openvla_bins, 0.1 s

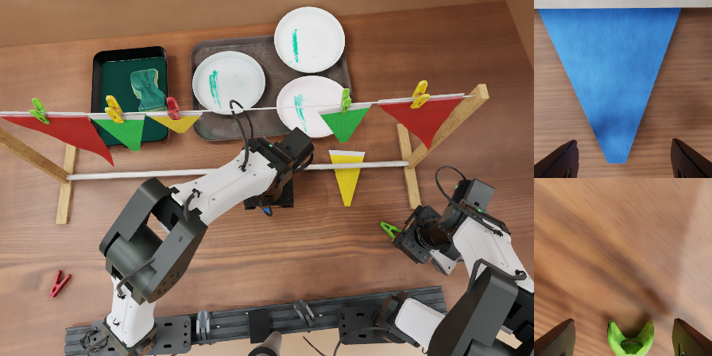R 303 126 838, -19 16 97, -63 74 -24, 55. L 3 51 855, -1 32 95, 100 -4 2, 54. Camera 853, 0 -32 -95

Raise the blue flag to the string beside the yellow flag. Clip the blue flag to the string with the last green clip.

128 128 128 128 128 128 149 128 129 130 128 128 128 147
